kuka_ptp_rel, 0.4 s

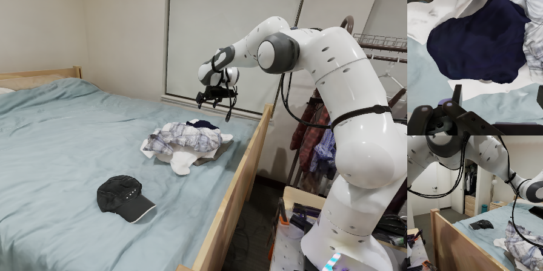R joints -29 43 -15 -81 14 145 -6, 634 -531 244, 30 -26 -92, 64 77 -1, 88. Camera 197 530 592, 35 -84 -41, -90 -42 10

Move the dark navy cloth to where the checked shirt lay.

PTP_REL {A1 -1.59, A2 7.74, A3 1.17, A4 6.11, A5 1.01, A6 4.05, A7 0.06}
GRIP(88.3)
